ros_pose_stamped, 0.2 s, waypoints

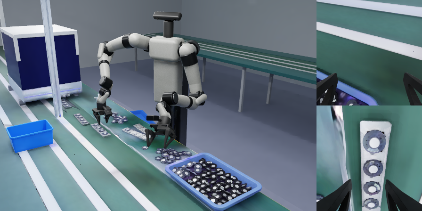R 329 -286 70, -1 1 -100, 92 -39 -2, 46. L 590 282 185, 73 13 -67, -2 -98 -20, 89. Base. Camera 1628 960 825, -79 -51 -34, -54 84 0
right_pose: {position: {x: 0.3288, y: -0.2865, z: 0.0699}, orientation: {x: -0.835, y: -0.550, z: 0.003, w: 0.007}}
right_gripper: {position: 0.0458}
left_pose: {position: {x: 0.5896, y: 0.2820, z: 0.1848}, orientation: {x: -0.914, y: 0.048, z: -0.393, w: 0.091}}
left_gripper: {position: 0.0892}
base: {forward: 0.0000, left: 0.0000, turn_left: 0.000}

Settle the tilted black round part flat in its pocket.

right_pose: {position: {x: 0.3317, y: -0.2896, z: 0.0710}, orientation: {x: -0.835, y: -0.550, z: 0.003, w: 0.003}}
right_gripper: {position: 0.0472}
left_pose: {position: {x: 0.5897, y: 0.2821, z: 0.1847}, orientation: {x: -0.914, y: 0.048, z: -0.393, w: 0.092}}
